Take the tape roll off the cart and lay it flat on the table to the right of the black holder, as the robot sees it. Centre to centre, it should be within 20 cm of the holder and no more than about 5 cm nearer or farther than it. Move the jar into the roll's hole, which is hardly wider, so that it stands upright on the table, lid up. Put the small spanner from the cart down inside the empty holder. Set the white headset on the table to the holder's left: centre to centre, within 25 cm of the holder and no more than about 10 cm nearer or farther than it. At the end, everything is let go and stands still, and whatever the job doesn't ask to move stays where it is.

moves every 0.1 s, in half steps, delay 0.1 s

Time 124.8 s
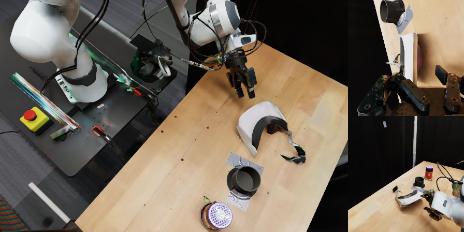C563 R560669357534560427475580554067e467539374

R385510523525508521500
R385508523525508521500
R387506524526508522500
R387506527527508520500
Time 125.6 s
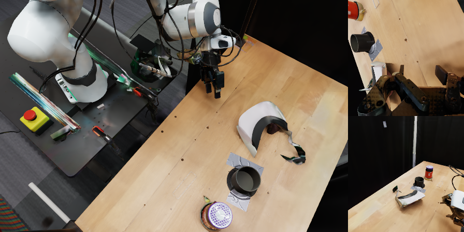C563 R529677365512581443469558575067e456531374

R392500530529508518500
R394498531527508517500
R395498530527508517500
R396498532527508517500
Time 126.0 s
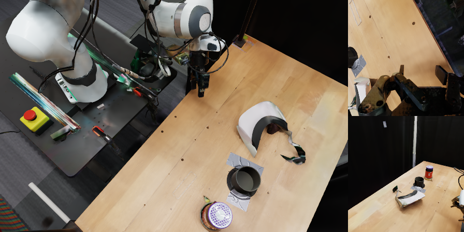C563 R516680369501588452468546583067e451528374

R397498534530508517500
R400496533530508517500
R401496531530508517500
R402494530530510517500
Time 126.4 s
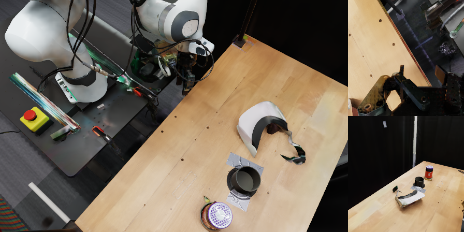C563 R499682375487593467470528591067e445525375

R417494525527508513500
R428492520526508512500
R440492516522506510500
R449492512521506509500
